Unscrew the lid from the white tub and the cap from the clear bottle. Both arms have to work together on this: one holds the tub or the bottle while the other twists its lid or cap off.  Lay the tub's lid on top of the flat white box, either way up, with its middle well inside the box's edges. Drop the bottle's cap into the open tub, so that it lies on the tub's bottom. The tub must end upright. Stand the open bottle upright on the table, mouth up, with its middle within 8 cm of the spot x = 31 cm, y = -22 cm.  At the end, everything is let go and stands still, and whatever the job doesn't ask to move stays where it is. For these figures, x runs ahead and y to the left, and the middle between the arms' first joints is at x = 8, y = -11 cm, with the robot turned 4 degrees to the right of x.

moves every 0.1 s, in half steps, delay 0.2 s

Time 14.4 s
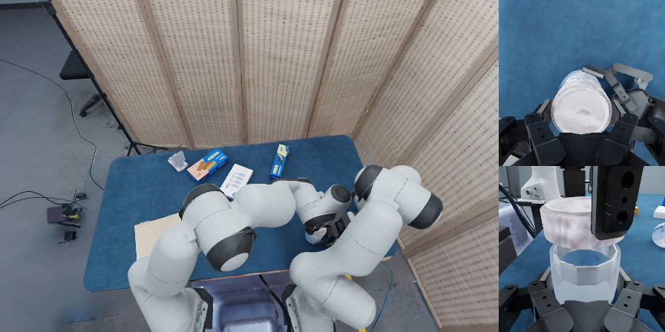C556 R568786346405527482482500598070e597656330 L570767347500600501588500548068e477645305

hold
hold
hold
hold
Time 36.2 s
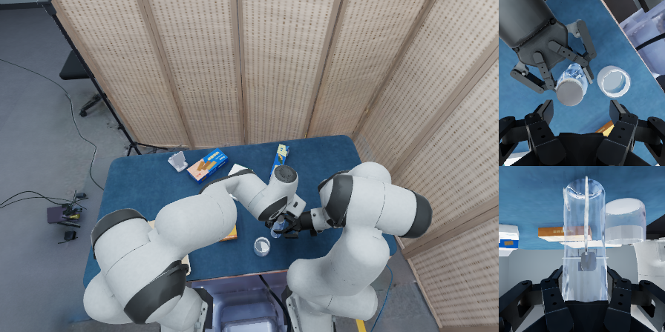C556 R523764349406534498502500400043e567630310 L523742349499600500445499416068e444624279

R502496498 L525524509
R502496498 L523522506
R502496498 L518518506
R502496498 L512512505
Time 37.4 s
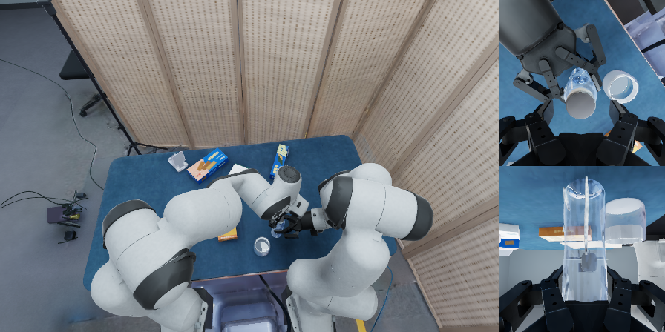C556 R523763349406535499502500400043e567629309 L526746350499600499444499417068e446625285

L494494497
L494494497
L500494496502500500482
L507492495502500500482
L507494495502500500483
L505496494
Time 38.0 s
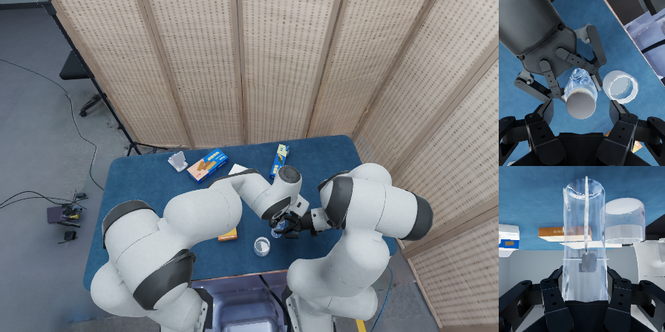C556 R523763349406535498502500400043e567629309 L527746350499600499444499417060e446625284

L502496496
hold
L500498498500500500460
L500498498500500500460
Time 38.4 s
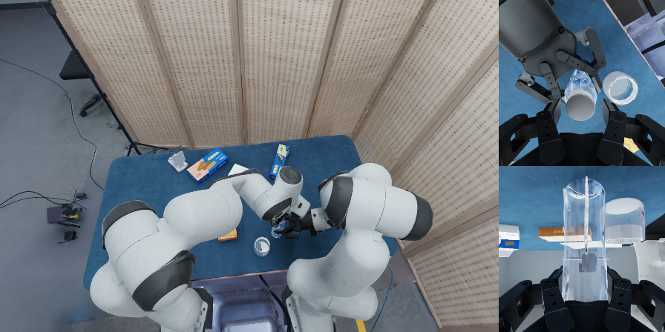C556 R523763349406535498502500400043e567629309 L527745349499600500444499417050e446625284

L500498498500500500460
L500498498500500500466
L498498498500500500467
L498500498500500500467
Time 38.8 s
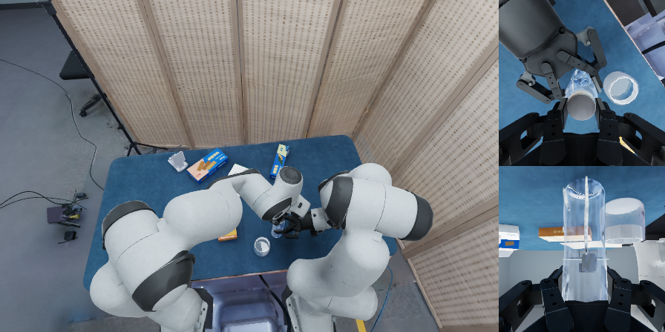C556 R523763349406535499501500400043e567629309 L527745350500600500444500417033e446625284

L498500498500492500467
L498500498500484500490
L498500498500470500490
L498500498500458500490
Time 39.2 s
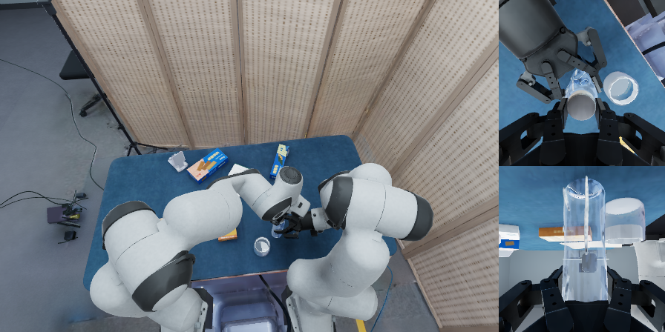C556 R523763349406535499501500400043e567629309 L527745350500600500447500415033e446625284

L498500498500442500490
L498500498500428500490
L498500498500410500490
L498500498500398500490
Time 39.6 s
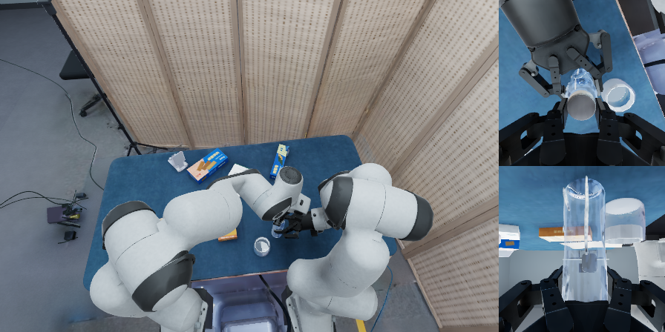C556 R524763349406535499501500400043e567629309 L527745349500600500467500406033e446625284

L498500498500384500490
L498500498500378500490
L498500498500372500490
L496502500500370500490
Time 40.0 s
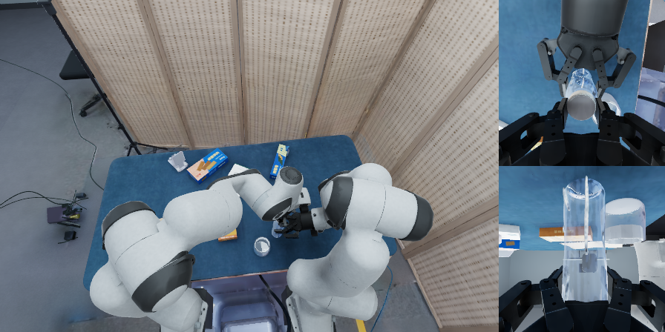C556 R524763349406535499501500400043e567629309 L528745349500600500521500402033e446625284

L496502500500372500490
L496502500500374500490
L496496502498414500490
L494492501498452500490
